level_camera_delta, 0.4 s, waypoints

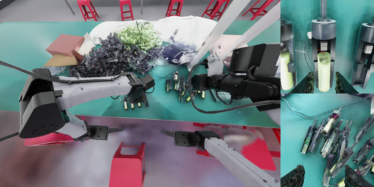R 268 347 220, -10 78 61, 99 -1 16, 46. L -29 517 166, 4 100 2, 98 -4 19, 26. Camera 563, -3 92 39, 100 3 0

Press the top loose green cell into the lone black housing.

R500500500500500500499 L500500500500500500482
